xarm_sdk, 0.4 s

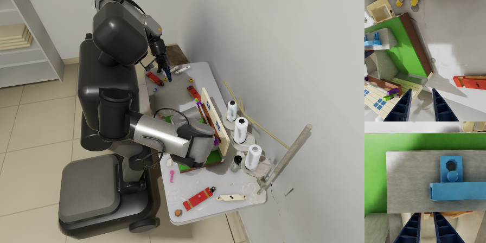R 301 -119 71, 14 3 -99, -7 100 2, 15. L 268 287 191, 18 -60 -78, 30 79 -54, 26. Camera 115 -677 1085, 14 58 -80, 97 -23 0
right.set_servo_cartesian([300.8, -119.0, 70.7, 178.8, 8.3, -176.2])
right.set_gripper_position(126)
left.set_servo_cartesian([268.4, 287.3, 191.0, -145.3, 18.8, 171.5])
left.set_gripper_position(221)

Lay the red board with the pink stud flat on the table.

right.set_servo_cartesian([292.2, -120.9, 123.1, 178.8, 8.2, -176.2])
right.set_gripper_position(123)
left.set_servo_cartesian([268.4, 287.1, 191.3, -145.2, 18.8, 171.5])
left.set_gripper_position(218)
